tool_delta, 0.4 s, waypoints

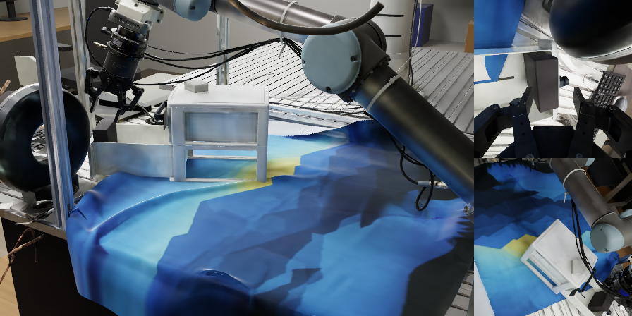R -323 413 1311, -38 93 4, -92 -38 7, 58. Camera 564, 0 37 93, 100 -1 0

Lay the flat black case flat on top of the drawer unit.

R502498496501502497499
